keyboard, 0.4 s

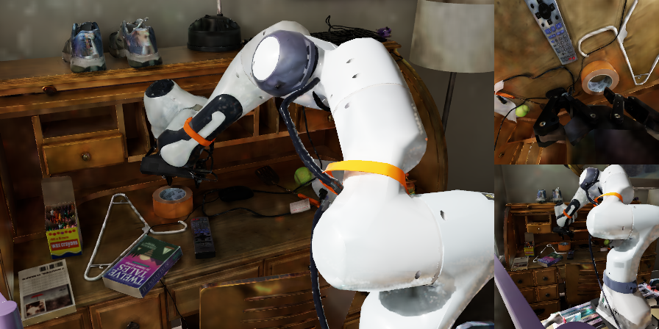R -177 612 1174, 7 92 38, -98 0 20, 73. Camera 715, 0 43 90, 100 0 0

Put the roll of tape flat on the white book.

> w1
